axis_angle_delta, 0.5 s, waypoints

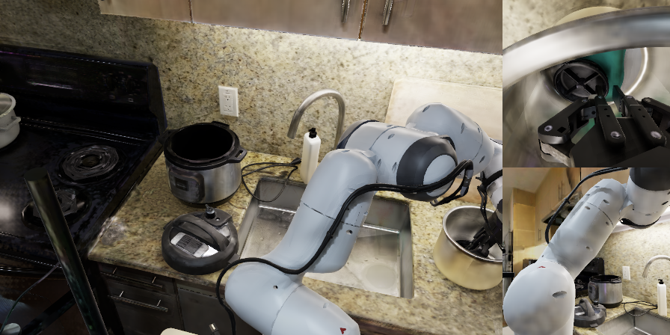R 446 -432 203, 9 30 -95, -93 37 3, 17. Camera -416 -33 1098, 76 18 -62, 23 -97 0

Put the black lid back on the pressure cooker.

position: 0.5 -0.1 0.0; rotation: 0.47 -0.88 0.00 2.0; gripper: 2.5
